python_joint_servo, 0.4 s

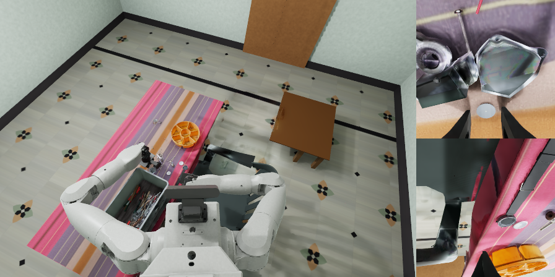R joints -58 -32 91 118 62 -13 85, 451 40 101, 51 3 -86, 19 97 15, 0. L joints 62 56 -86 -87 -15 1 70, 579 324 17, -1 0 -100, -85 53 1, 26. Camera -108 -27 1422, 54 -3 -84, -2 -100 3
right.servo_j([-1.017, -0.562, 1.584, 2.068, 1.090, -0.233, 1.478])
right.gripper.move(0.000)
left.servo_j([1.082, 0.970, -1.500, -1.513, -0.265, 0.014, 1.230])
left.gripper.move(0.026)

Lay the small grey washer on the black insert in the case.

left.servo_j([1.074, 0.961, -1.502, -1.501, -0.269, 0.011, 1.219])
